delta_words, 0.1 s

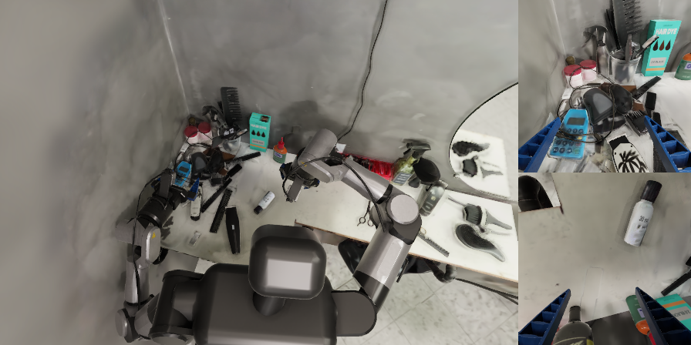R 152 962 550, -9 98 18, -92 -15 37, 81. L -253 965 567, 31 27 91, 95 0 -32, 101. Camera 1081, 2 85 52, 100 -2 0

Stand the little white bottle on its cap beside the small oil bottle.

R left 30 down 5 near 6 tipnear 12 cw 4 tipleft 8 close 5
